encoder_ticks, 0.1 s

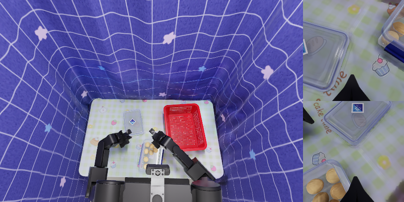R joints -14 13 43 -107 -22 4 67, 356 31 105, 41 52 -75, 79 -61 0, 0. L joints 3 -25 0 96 39 -57 -65, 356 195 76, 32 -58 -75, -87 -49 0, 0. Camera 21 8 1299, 46 3 -89, 3 -100 -2
1888,2195,2537,825,1803,2099,2805,0,2081,1763,2052,3144,2496,1400,1305,0

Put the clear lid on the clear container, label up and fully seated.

1788,2147,2543,989,1768,2155,2782,0,2170,1749,2062,2999,2451,1382,1351,0
